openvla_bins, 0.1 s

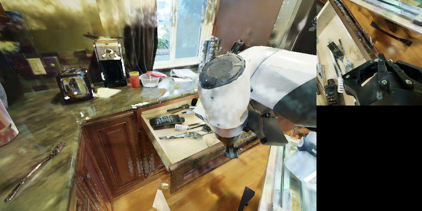R 254 146 424, 45 60 66, -14 78 -61, 0. Camera 336, -3 -88 -48

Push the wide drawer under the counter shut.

127 138 135 135 128 130 0
